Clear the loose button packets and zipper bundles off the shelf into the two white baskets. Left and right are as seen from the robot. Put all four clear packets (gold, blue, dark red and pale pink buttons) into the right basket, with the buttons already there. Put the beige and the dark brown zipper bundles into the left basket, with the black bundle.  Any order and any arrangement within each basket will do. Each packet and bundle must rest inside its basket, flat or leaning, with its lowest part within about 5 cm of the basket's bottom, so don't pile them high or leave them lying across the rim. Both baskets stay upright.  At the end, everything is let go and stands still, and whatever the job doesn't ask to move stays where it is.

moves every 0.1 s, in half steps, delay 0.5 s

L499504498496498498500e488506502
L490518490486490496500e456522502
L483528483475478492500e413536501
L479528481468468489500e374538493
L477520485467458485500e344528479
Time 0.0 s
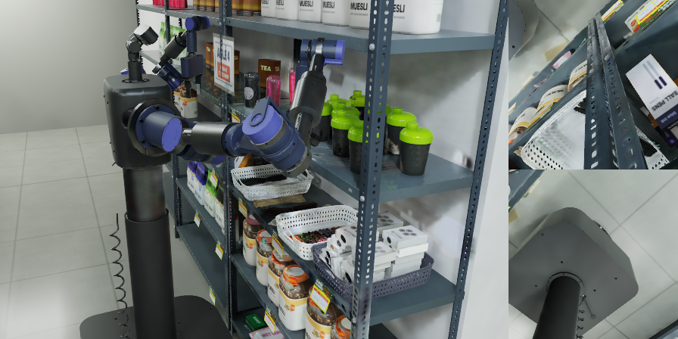C520 R527611565498600502461501408090e515575490 L430610817500600499538501593090e382588865

L481502492470452478500e323508462
L480488501478448482500e318474443
L485472510488448482500e333448429
L488462514496456483500e355428422
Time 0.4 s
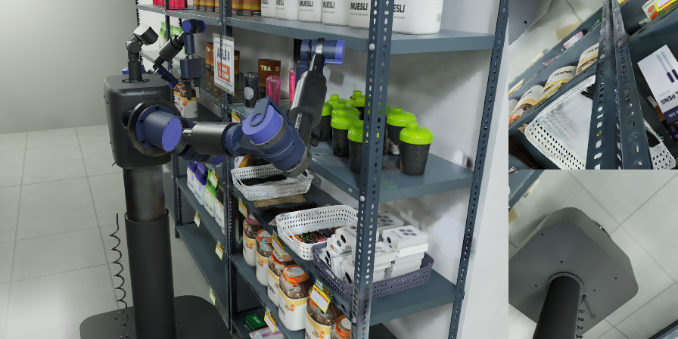C520 R527611565498600502461501408090e515575490 L429614814508598485525513596090e368591864

L494458515502464486500e386422422
L496464511502472490500e420430436
L497480505502484496500e453456458
L494494499502494499500e483482483
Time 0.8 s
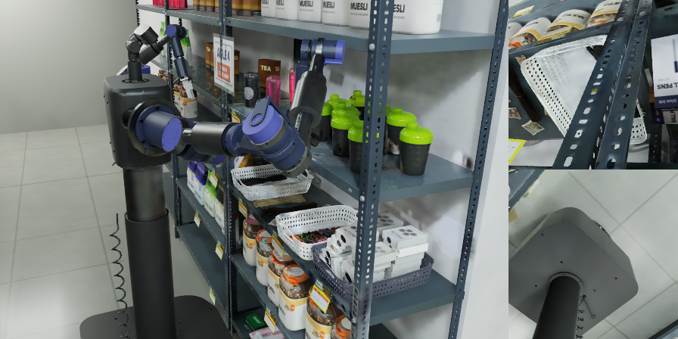C520 R527611565498600502461501408090e515575490 L427611814533591476494528596090e336589855

L493502498
L495504497
L495502497
L495502497
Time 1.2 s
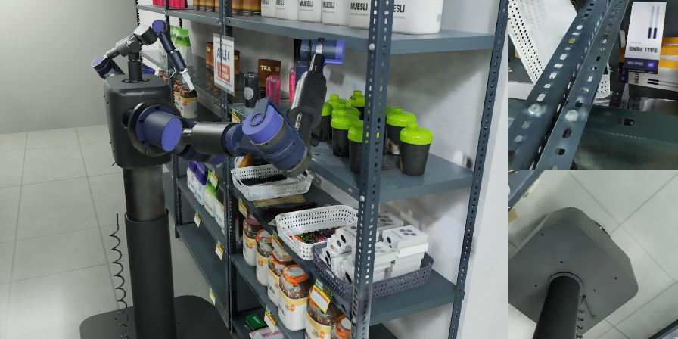C520 R527611565498600502461501408090e515575490 L427603817545588485477528593090e318578844

L496504498
hold
hold
hold
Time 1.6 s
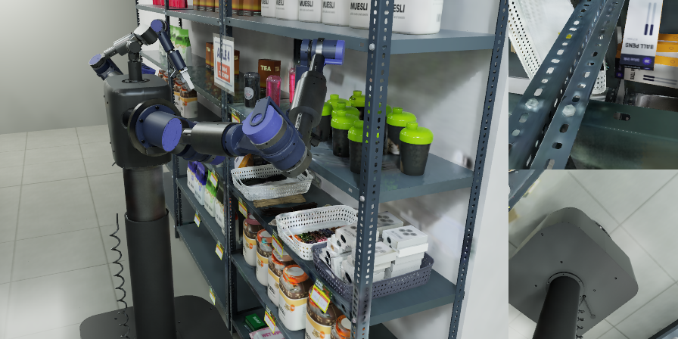C520 R527611565498600502461501408090e515575490 L427603817546588485477528593090e318576844

L509510485493502503500e512492508
L533536448472506513500e542484530
L558570400446510525500e582478554
L568598355424508540500e620486573
L564616328409498555500e646508580
L550626316400484570500e656542572
L534636319404470585500e652580558
L513646331417462598500e634608539
L491650348432460601500e607622519
